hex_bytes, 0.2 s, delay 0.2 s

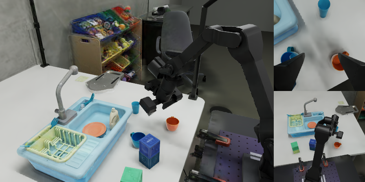R 84 529 750, -22 94 27, 80 2 60, 77. Camera 637, 0 50 87, 100 0 0

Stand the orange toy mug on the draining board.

76E9048627CD7D087E198
